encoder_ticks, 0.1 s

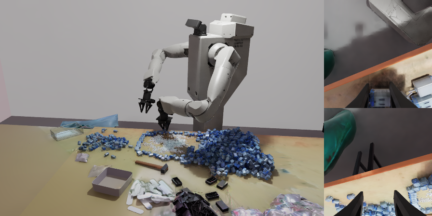R joints -61 -66 93 121 89 44 28, 446 -178 107, 29 24 -93, -63 77 0, 39. L joints 48 36 -89 -110 -25 24 74, 337 -9 18, -14 -11 -98, -64 77 1, 26. Camera 1007 1761 871, -32 -88 -34, -94 34 0
1357,1297,3108,3428,3065,2552,2368,39,2594,2457,1033,799,1761,2326,2895,26

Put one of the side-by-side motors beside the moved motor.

1357,1297,3108,3428,3065,2552,2368,40,2601,2458,1039,788,1763,2337,2903,0
